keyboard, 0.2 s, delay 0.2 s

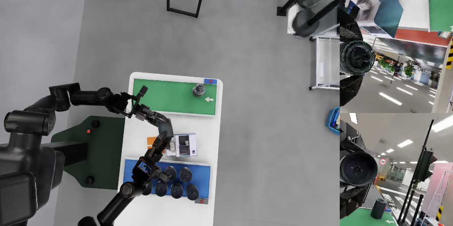R -11 998 -12, 53 -9 84, 32 94 -10, 69. L -17 1014 16, 88 14 -45, 26 -94 22, 69. Camera 1283, -1 100 8, 100 1 0

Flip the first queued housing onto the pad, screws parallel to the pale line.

R> a1 f2 s13 x41 L> a5 f1 w12 z25
